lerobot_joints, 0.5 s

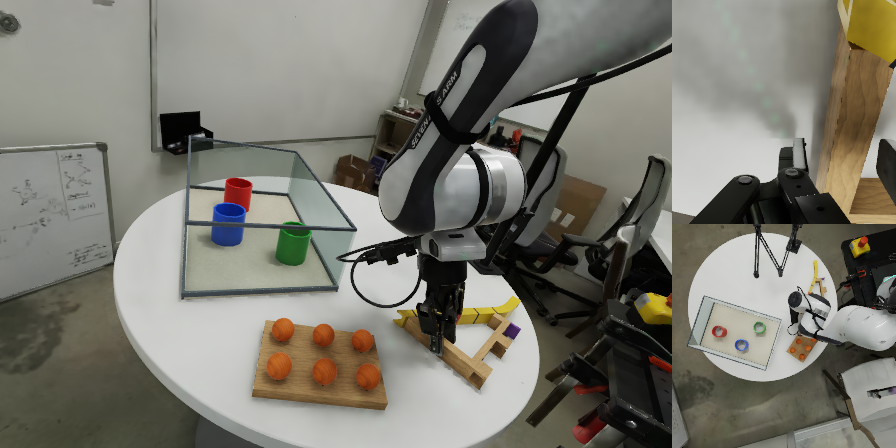R joints 39 52 -37 -129 51 134 147, 359 -40 26, -41 5 -91, -13 -99 0, 44. Camera 342 450 397, 45 -78 -44, -77 -58 25
{"j1.pos": 39.1, "j2.pos": 51.9, "j3.pos": -36.7, "j4.pos": -129.4, "j5.pos": 51.5, "j6.pos": 134.4, "j7.pos": 146.8, "grip.pos": 50}

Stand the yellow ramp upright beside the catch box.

{"j1.pos": 39.0, "j2.pos": 53.4, "j3.pos": -36.6, "j4.pos": -128.5, "j5.pos": 52.9, "j6.pos": 134.2, "j7.pos": 146.0, "grip.pos": 44}
